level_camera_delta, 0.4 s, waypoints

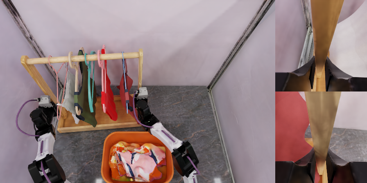R 23 962 553, -10 20 97, 99 -1 11, 17. L -492 971 496, -9 25 96, 99 -3 10, 17. Camera 1178, 1 85 52, 100 -1 0

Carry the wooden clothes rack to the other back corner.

R502466500507500500483 L500464498510499502483
